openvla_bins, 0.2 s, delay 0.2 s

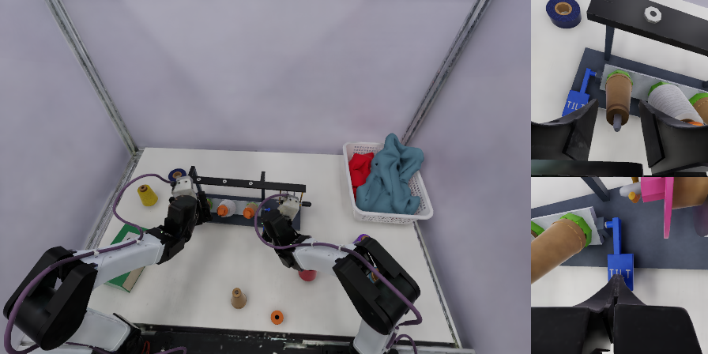R 12 170 900, -14 -27 95, 93 29 22, 0. L -222 102 881, -3 -43 90, 98 -19 -6, 56. Camera 849, 0 -63 -77

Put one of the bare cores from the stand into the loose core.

128 128 128 128 128 128 0 128 128 128 128 128 128 45
